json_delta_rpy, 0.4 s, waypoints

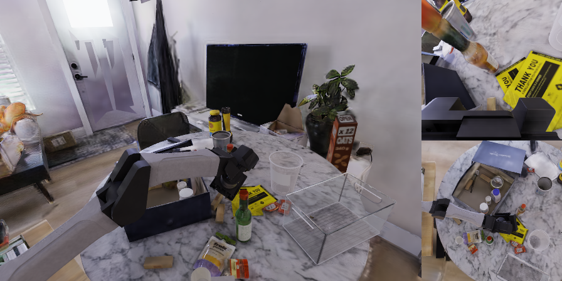R 585 -69 40, 52 46 -72, 18 -88 -43, 40. Camera 131 -427 554, 67 58 -45, 63 -78 -6

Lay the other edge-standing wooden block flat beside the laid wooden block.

{"arm": {"position": {"x": 0.7, "y": 2.1, "z": -15.3}, "rotation": {"roll": -1.1, "pitch": 1.1, "yaw": -0.3}}}
